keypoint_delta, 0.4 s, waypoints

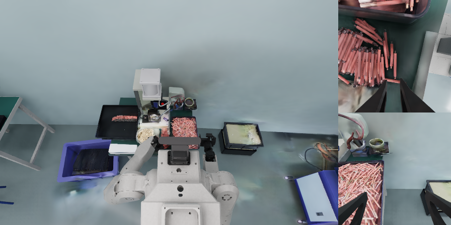R 289 1316 587, 2 35 94, 100 2 -3, 89. L -67 1441 534, 25 96 9, 17 5 -98, 20. Camera 1480, 0 85 52, 100 0 0

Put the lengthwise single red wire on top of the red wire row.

L506511502498500507503500494
